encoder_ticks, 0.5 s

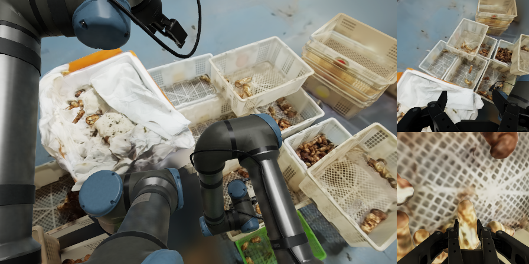R joints -40 -173 -121 21 75 1, 384 -94 33, 19 -20 -96, 73 -62 28, 37. L joints -46 -55 -109 -86 72 41, 378 291 857, 48 0 -88, -2 -100 -1, 88. Camera 0 -84 1250, 42 31 -85, 59 -80 0
1594,81,673,2283,2900,2055,37,1529,1426,808,1073,2866,2519,88

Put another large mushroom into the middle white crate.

1573,244,630,2184,2968,2033,37,1529,1426,808,1073,2866,2519,88
